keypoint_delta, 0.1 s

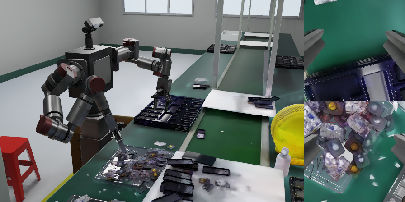R -136 717 1295, 36 93 -5, 25 -15 -96, 83. L 52 711 1787, -15 97 -19, -79 0 61, 70. Camera 820, 0 34 94, 100 0 0

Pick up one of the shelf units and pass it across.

R563493501522485520510502516 L500500500496500503503500498
